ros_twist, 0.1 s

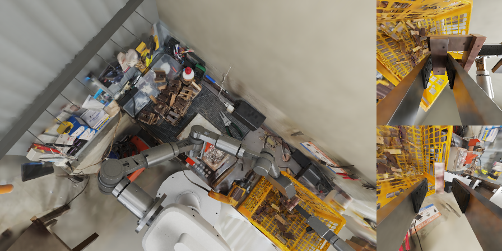R 393 -343 344, 17 62 -77, -6 78 62, 40. L 405 -274 281, -22 -73 -65, -17 -62 76, 21. Camera 235 189 1533, 12 10 -99, 62 -78 0

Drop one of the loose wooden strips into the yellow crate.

right_twist: {linear: {x: 0.007, y: 0.032, z: -0.041}, angular: {x: 0.00, y: 0.00, z: 0.00}}
right_gripper: {position: 0.040}
left_twist: {linear: {x: 0.000, y: 0.000, z: 0.000}, angular: {x: 0.00, y: 0.00, z: 0.00}}
left_gripper: {position: 0.000}
